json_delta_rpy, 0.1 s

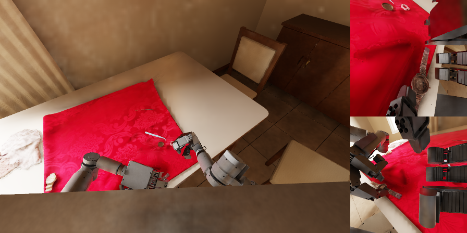R 384 9 116, -9 95 -31, -52 22 82, 7, tips -61 -82 122, -59 -93 116, -35 -108 115, -6 -90 64. L 245 114 31, 12 -4 -99, 6 -100 5, 56, tips -58 79 132, -67 141 126, -45 168 130, -11 105 32. Base. Camera 55 3 769, 62 -1 -78, -3 -100 -2

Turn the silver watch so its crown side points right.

{"right": {"grip": 0.07}, "left": {"position": {"x": 0.0, "y": -0.1, "z": -1.0}, "grip": 0.44}}
